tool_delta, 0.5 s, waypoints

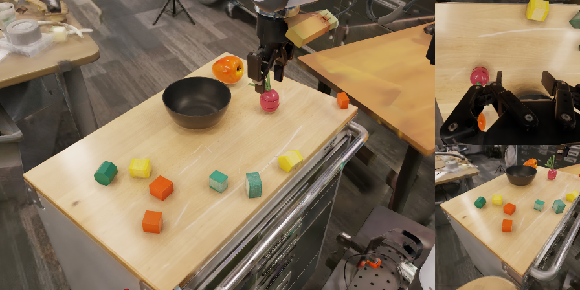R 114 540 816, -1 100 -3, -65 -3 -76, 67. Camera 686, 0 66 75, 100 0 0

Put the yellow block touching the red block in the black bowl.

R594544539503499513501
